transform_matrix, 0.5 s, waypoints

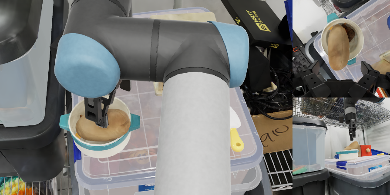R 620 33 389, 0 0 -100, 87 -49 0, 85. Camera 152 11 999, 62 -5 -79, -7 -100 0
matrix: 0.487 0.874 0.001 0.620 0.874 -0.487 0.003 0.033 0.003 -0.001 -1.000 0.389; gripper: 0.085

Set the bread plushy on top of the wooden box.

matrix: 0.449 0.894 -0.006 0.622 0.894 -0.449 -0.004 0.048 -0.006 -0.003 -1.000 0.386
